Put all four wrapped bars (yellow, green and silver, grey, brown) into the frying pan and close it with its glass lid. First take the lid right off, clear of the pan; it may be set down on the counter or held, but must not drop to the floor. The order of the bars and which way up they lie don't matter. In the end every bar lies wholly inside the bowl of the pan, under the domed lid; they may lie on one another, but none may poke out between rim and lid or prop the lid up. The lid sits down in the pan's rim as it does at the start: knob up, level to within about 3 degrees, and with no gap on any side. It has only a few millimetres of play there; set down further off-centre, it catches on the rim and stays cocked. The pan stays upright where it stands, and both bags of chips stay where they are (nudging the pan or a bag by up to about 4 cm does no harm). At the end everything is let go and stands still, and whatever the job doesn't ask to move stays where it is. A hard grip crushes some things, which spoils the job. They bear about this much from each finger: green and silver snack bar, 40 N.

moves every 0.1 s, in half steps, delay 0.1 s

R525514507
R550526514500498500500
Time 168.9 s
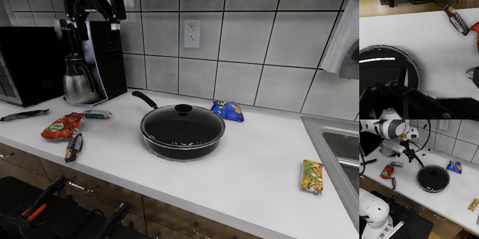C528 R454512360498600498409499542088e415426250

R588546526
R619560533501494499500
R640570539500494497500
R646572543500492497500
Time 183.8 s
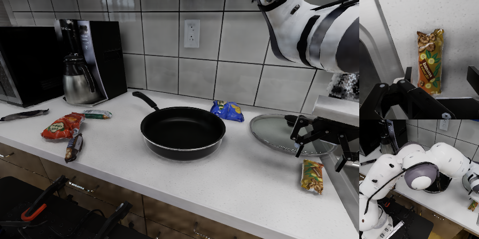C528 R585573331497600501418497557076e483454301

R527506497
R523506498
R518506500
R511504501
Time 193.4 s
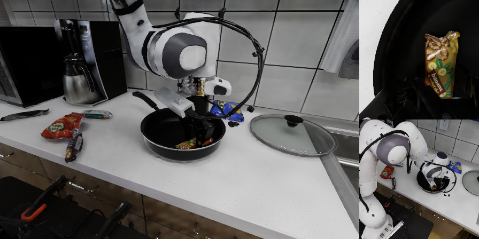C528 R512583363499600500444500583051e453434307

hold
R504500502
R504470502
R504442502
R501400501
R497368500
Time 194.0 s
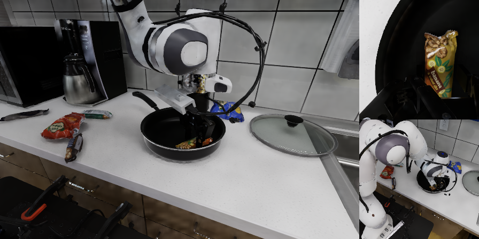C528 R513579363499600499444500583051e451433305

R459362496501486499500
R424372493503472500500
R379414488503456500500
R345456483503442500500
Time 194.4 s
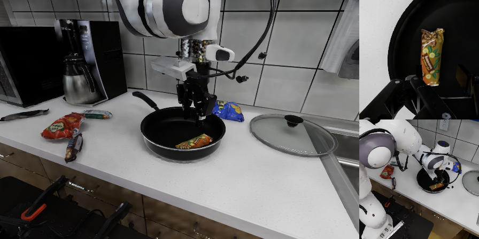C528 R509561363499600499439501579051e443427295

R330486478503436500505
R326498477503432500505
R331500477504432499506
R337498480507432499500
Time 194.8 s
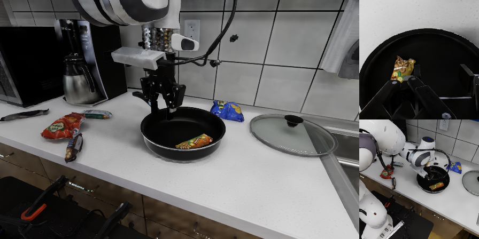C528 R486558361498600497418500557056e432423285

R342496483509432498500
R342496486510432499500
R341496487510432499500
R340496490511432501500
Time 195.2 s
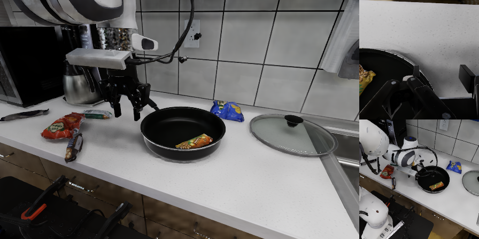C528 R462558359499600495404501527057e424421275

R340498490513432502506
R340498490511432503506
R356512492511440503505
R371526497511446503500
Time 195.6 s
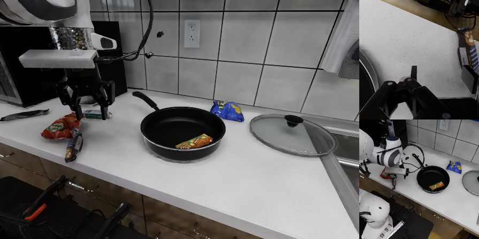C528 R439558356501600495400501494063e420422267

R405554502510460505500
R432576505508470506500
R459582508505482506500
R475582511504490507500
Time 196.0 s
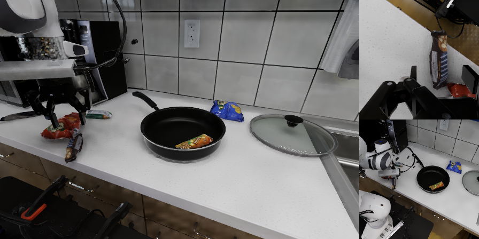C528 R425564355503600498403502474064e420422268

R484560515504494507500
R486538515504496504500
R489520515504496504500
R492508518505496503500
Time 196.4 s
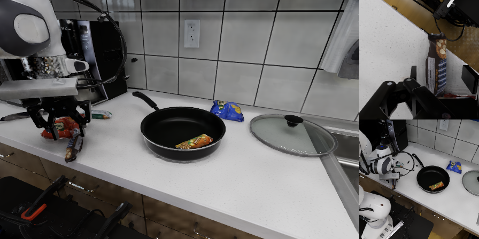C528 R424573354501600497404500472064e421421278

R492504521505498503500
R492502521505498503500
R492504515505498503500
R492504510
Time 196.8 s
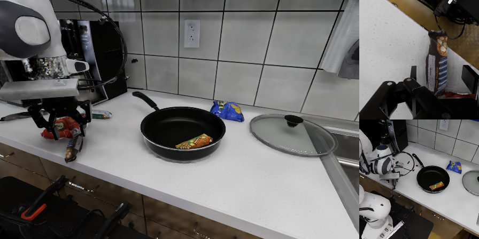C528 R423573356501600498404500472064e421421279

R496504504
R496502501
hold
hold
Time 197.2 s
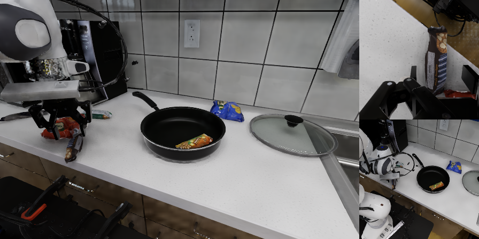C528 R423573357500600500404500471064e421422280

hold
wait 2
R501516501500494500500
R498532504500490500500
R498552504500490500500
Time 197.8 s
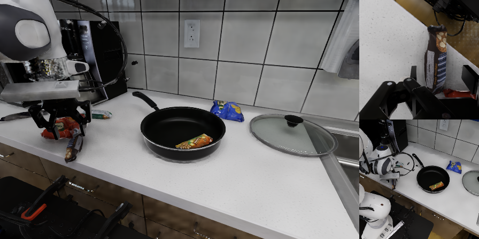C528 R422574357500600500405500470064e422422282

R498566504497492500500
R500564503
R501556504
R504536504
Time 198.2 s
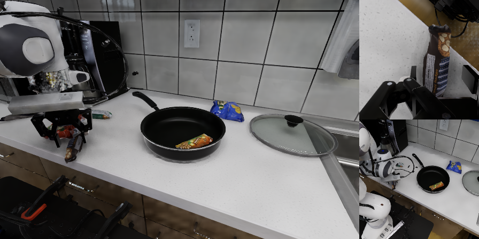C528 R421581357499600500406499466064e423423291

R508520506
R510510505
R511502503
R511502501500504497460
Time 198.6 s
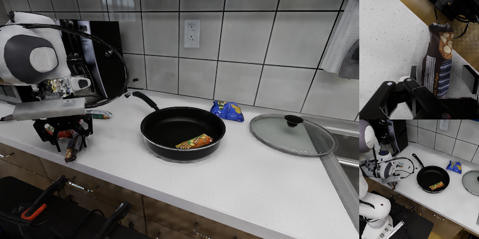C528 R421584358499600499406499465064e424425297

R511502501500504497460
R510502499501504499460
R507502499500502500460
R503502497500500500460
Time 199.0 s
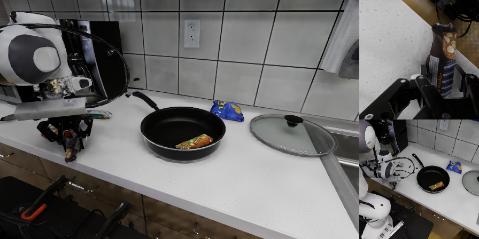C528 R422585358500600500406500466035e424425297

R500500497500500500471
R499500499500500500481
R499500499500500500484
R499500499500500500484
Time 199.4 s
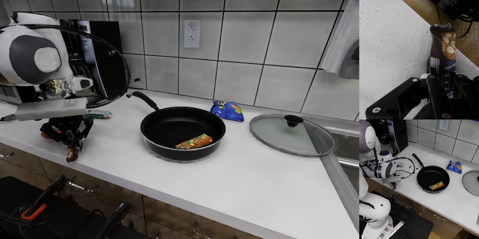C528 R422585358500600500406500467017e424425297

R499500499500500500484
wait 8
R499472499
R499442499
R500400497
R502364496
R525344501500508500490
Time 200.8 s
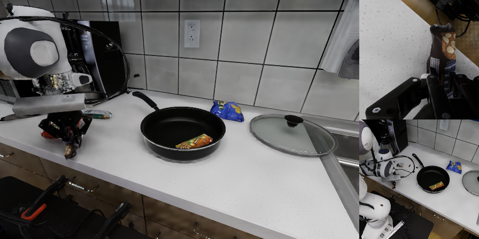C528 R422580358500600499405500468017e423423291

R544338507503518500490
R583376514503536503490
R615414517503552503490
R636454523498560504490
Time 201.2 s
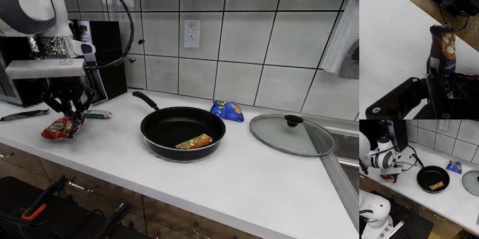C528 R430561361501600501402501479017e420421271

R644478526496564504490
R646490530496566504490
R645496536494566503490
R647498540493566504490
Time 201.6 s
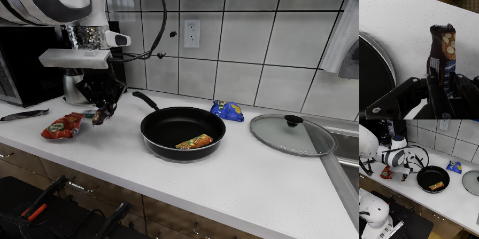C528 R452557364501600503401501512017e422421272

R646500543494566505490
R648500545494566505490
R649502543494566505490
R649502543493566504490
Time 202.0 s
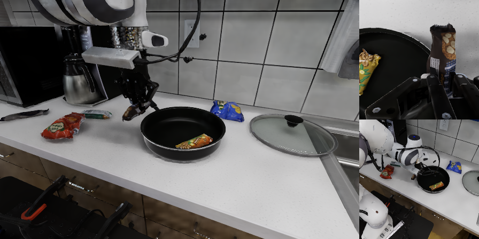C528 R474557368501600503411500546017e429422282

R649502543493566504490
R637510541493560504490
R624520539494554505490
R589548530494542505490
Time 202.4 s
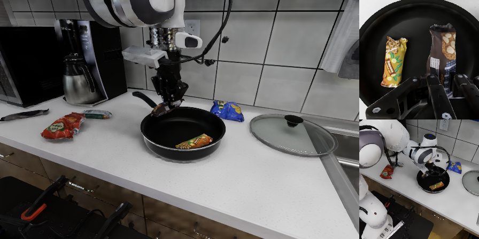C528 R496557373502600503431499572017e437425293

R560572524494530505490
R527586518495518507490
R508592517498510504490
R501588513500506503490
